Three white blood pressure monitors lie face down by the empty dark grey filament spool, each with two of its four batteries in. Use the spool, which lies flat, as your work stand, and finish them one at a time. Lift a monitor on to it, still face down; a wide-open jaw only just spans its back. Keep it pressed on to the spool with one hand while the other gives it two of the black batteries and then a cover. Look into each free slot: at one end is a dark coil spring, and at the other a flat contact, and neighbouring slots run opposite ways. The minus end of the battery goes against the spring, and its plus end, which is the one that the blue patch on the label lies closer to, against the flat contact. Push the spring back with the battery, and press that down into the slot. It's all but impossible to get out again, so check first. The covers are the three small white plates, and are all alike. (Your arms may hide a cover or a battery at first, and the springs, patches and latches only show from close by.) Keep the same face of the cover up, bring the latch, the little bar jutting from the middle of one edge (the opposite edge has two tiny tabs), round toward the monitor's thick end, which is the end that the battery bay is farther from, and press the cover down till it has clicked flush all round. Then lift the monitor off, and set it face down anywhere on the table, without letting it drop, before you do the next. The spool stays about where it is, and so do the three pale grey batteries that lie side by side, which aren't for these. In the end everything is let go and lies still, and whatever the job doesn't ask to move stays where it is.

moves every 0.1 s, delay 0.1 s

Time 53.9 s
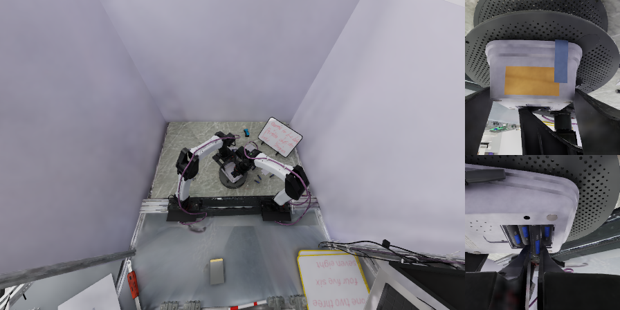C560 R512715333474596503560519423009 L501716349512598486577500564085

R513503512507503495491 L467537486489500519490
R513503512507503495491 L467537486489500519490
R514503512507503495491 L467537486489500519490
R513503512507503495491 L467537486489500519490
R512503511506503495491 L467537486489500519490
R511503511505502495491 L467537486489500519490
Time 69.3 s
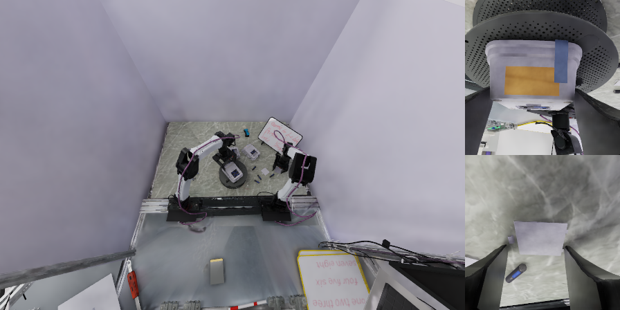C560 R596741353500600503592501462059 L502716349512598485576500565085

R501502495 L481538502497500513490
R501502495 L481539503497499513490
R501502495499500500474 L481538503497499513490
R501502495499500500474 L481538503498499513490
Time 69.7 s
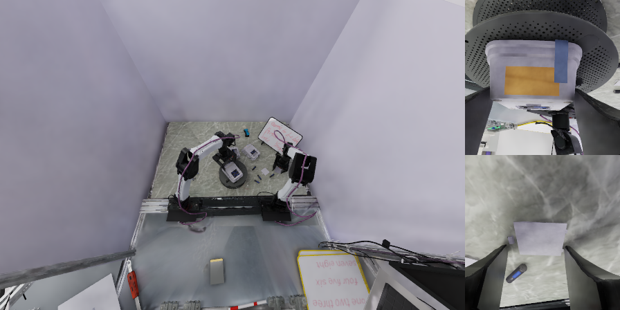C560 R597742353501600503592501461056 L502716349512598485576500565085

R500502496499500500480 L482538503498499513490
R499502497499500501490 L482538503498499513490
R498502497499500501490 L481538503497499513490
R498502497499499501490 L481538502497500513490
R498501497 L481538502497500513490
R499500497 L481538503498499513490
R492479495499501502490 L482538503498499513490
R485457494500503503490 L482539503498499513490
R470441492502507504490 L481538503497499513490
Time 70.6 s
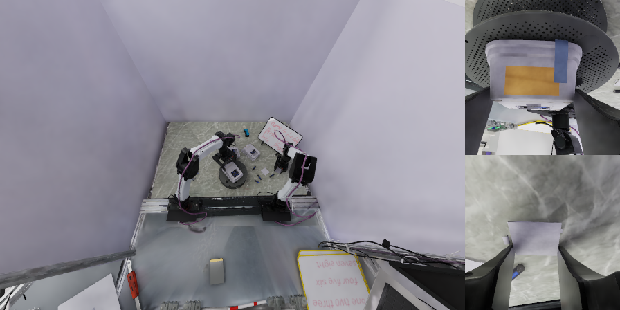C560 R597741352501600502591500460044 L502716349512598485576500565085

R457429494505510505490 L481538502497499513490
R445428494506512507490 L481538502497499513490
R440433489504514509490 L481538503497499513490
R436442485502516509490 L481538503498500513490
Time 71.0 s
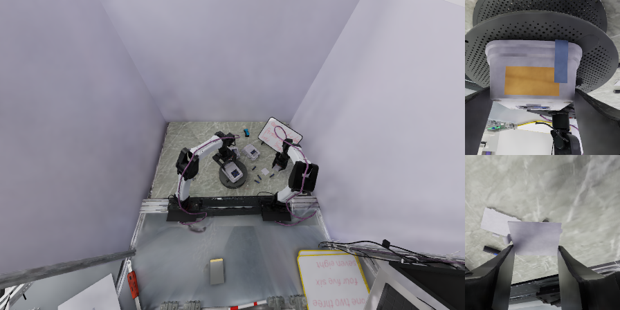C560 R587724350498600508588505453044 L502716349512598485576500565085

R433448484502517509490 L481538503498500513490
R427459483503516508490 L482538503498499513490
R425468483503515508490 L481539503497499513490
R424478484503515507490 L481538503497499513490
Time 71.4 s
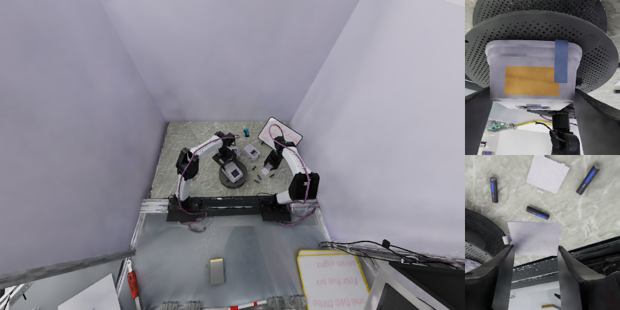C560 R567712346493599511582512444044 L502716349512598485576500565085

R424486484503516506490 L481538502497499513490
R425491485503516505490 L481538503497499513490
R426493487504517505490 L481539503498499513490
R428494491506517504490 L482538503498499513490
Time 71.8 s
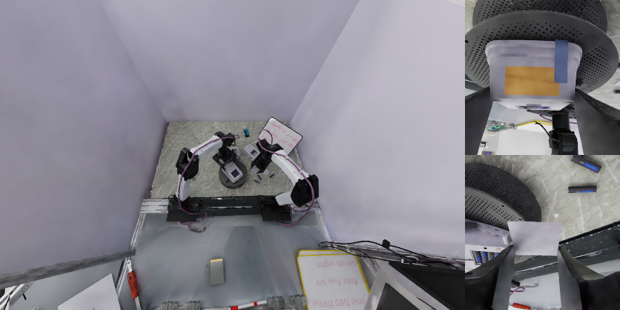C560 R543709339488599511577516438044 L502716349512598485576500565085

R428495495507518504490 L481539503498499513490
R427495498508517504490 L481538502497499513490
R424492501509517505490 L481538502497500513490
R445493507509514505490 L481538502497500513490
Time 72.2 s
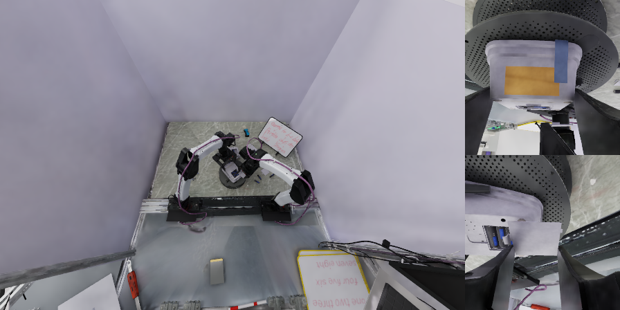C560 R519712331488598514570518431044 L502716349512598485576500565085

R468496510508512504490 L481538502497499513490
R488497512507509503490 L481539503497499513490
R496497512506506502490 L481539503497499513490
R498497508505503501490 L481538503498499513490
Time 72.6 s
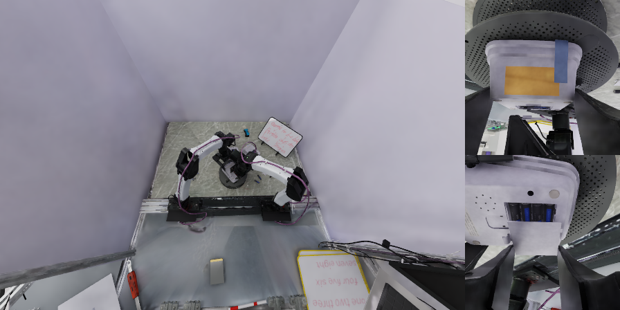C560 R511712332487597518563522426044 L502716349512598485576500565085

R499498505504501500490 L481538503498499513490
R500497504503500499490 L481538503497499513490
R500497504503500499490 L481539502497499513490
R501497503503500499490 L481538502497499513490
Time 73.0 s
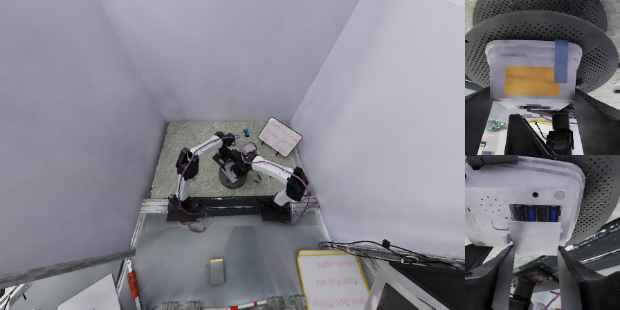C560 R510712333486597519562524425044 L502716349512598485576500565085

R501497504503500499490 L481538503497499513490
R501497503503500499490 L481539502497500513490
R501497503503500499490 L481538503497500513490
R501497503 L481538503498499513490
R501497503 L481538503498499513490
R499497501 L482538503498499513490
R498497499 L481539503497499513490
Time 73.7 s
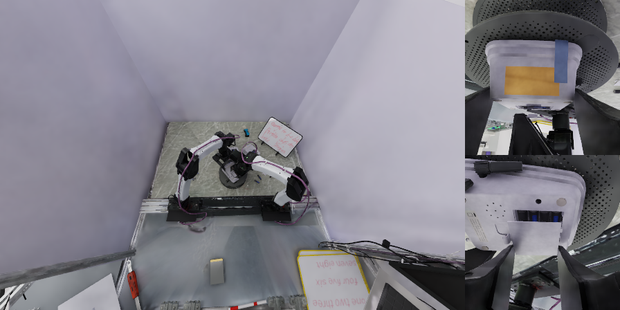C560 R511712334488597523562525425044 L502716349512598485576500565085

R498497498 L481538502497499513490
R497497498 L481538502497499513490
R497497498 L481538502497499513490
R497497498 L481538503497500513490
R498497498 L481538503497500513490
R498497498 L481538503498499513490
R498498498 L482538503498499513490
R499498498 L482539503498499513490
R499499498 L481538503497499513490
